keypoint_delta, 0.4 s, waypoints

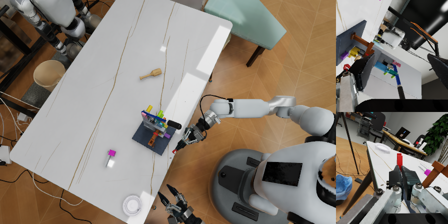R 43 1026 149, -74 4 -67, -62 -44 65, 7. L -19 941 -29, -67 4 74, -41 -85 -32, 85. Camera 1100, 0 95 31, 100 0 0

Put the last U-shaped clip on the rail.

R461441418494539516509529491 L500500500502504501498496498
